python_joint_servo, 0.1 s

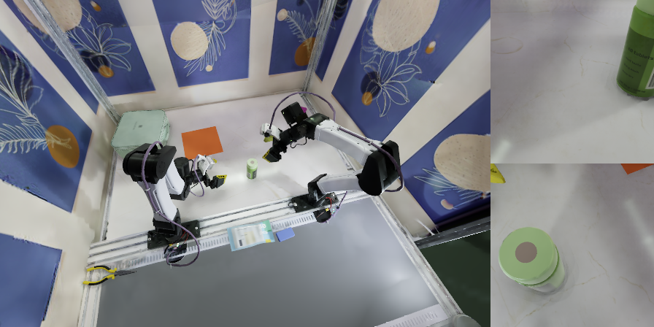R joints 21 61 48 -44 -32 -38, 216 -129 156, 23 65 -72, 93 -36 -2, 89. L joints -21 104 10 72 49 15, 231 76 50, 28 -93 -25, -95 -31 5, 93. Camera -272 89 813, 55 -14 -83, -25 -97 1
right.servo_j([0.369, 1.069, 0.834, -0.763, -0.552, -0.657])
right.gripper.move(0.089)
left.servo_j([-0.374, 1.812, 0.175, 1.260, 0.859, 0.256])
left.gripper.move(0.093)

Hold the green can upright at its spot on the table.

right.servo_j([0.434, 1.072, 0.872, -0.849, -0.549, -0.711])
right.gripper.move(0.088)
left.servo_j([-0.419, 1.854, 0.225, 1.300, 0.970, 0.280])
